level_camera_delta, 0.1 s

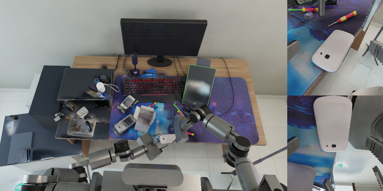R 171 1328 446, -29 96 -1, 8 1 -100, 78. L 100 1322 412, 72 49 49, 56 0 -83, 78. Camera 1402, -1 87 49, 100 1 0

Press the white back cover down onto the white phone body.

done
